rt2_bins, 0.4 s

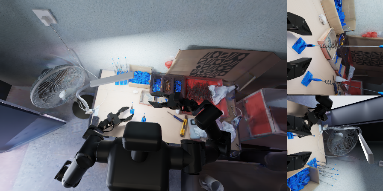R 321 -49 311, 23 88 -43, 97 -25 0, 46. L 293 101 45, 60 -72 -35, -77 -64 0, 61. Camera 37 -10 1157, 34 1 -94, 6 -100 1

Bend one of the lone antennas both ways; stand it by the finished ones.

0 128 128 128 128 128 128 149 135 121 125 128 128 128 255
